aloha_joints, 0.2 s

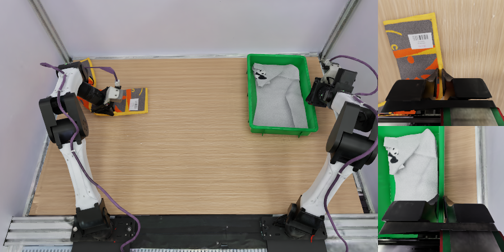R joints -23 115 75 -6 -19 -6, 477 -452 54, 73 5 -68, -8 -98 -16, 12. L joints 13 141 119 -79 36 111, 450 334 21, -2 -61 -79, -100 7 -3, 9. Camera -165 10 954, 50 2 -86, -1 -100 -2
[0.230, 2.459, 2.074, -1.371, 0.625, 1.935, 0.10, -0.397, 2.009, 1.301, -0.098, -0.327, -0.113, 0.13]

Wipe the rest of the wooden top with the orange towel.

[0.100, 2.414, 1.937, -1.325, 0.554, 1.925, 0.00, -0.397, 2.009, 1.301, -0.099, -0.327, -0.113, 0.00]
